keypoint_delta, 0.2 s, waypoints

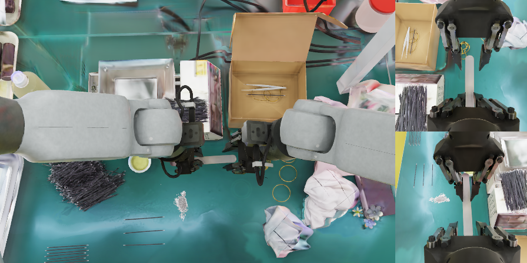R 61 1059 199, -40 91 -1, -3 0 100, 36. L 6 1066 199, 31 95 1, 4 0 -100, 17. Camera 1212, 0 97 24, 100 0 0

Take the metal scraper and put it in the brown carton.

R497505500500500496500500505 L500500500499500515500500485
